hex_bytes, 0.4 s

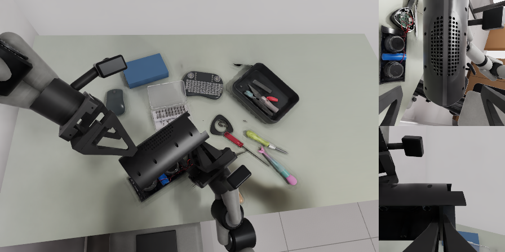R 44 401 131, -58 -40 71, 77 0 64, 4. L -83 349 101, 70 64 -31, 44 -74 -51, 90. Camera 607, 9 93 36, 100 -10 0

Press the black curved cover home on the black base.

800800800800800800FFF7DF82D94A7E181781603E
